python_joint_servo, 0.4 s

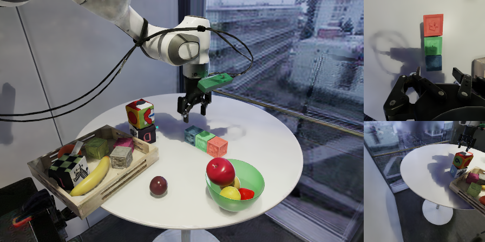R joints 3 39 -5 -88 6 128 -90, 714 -7 105, 2 1 -100, -100 5 -2, 85. Camera 190 -490 483, 60 64 -48, 72 -69 0
arm.servo_j([0.056, 0.673, -0.084, -1.533, 0.100, 2.232, -1.564])
arm.gripper.move(0.085)

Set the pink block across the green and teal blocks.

arm.servo_j([0.207, 0.255, -0.147, -1.954, 0.060, 2.214, -1.079])
